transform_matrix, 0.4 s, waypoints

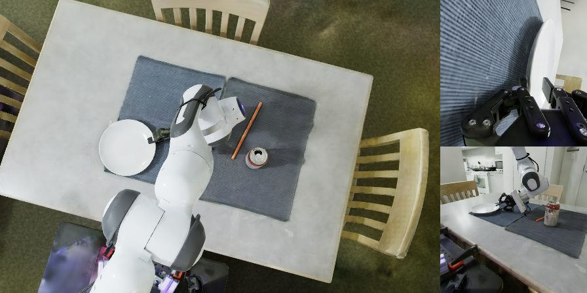R 530 69 33, -44 76 -49, -23 43 87, 29. Camera 391 -190 1253, 14 3 -99, 26 -97 1
matrix: -0.870 -0.228 -0.438 0.530 -0.494 0.432 0.755 0.069 0.017 0.873 -0.488 0.033; gripper: 0.029

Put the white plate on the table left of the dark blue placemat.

matrix: -0.861 -0.253 -0.441 0.534 -0.509 0.429 0.747 0.072 0.000 0.867 -0.498 0.025
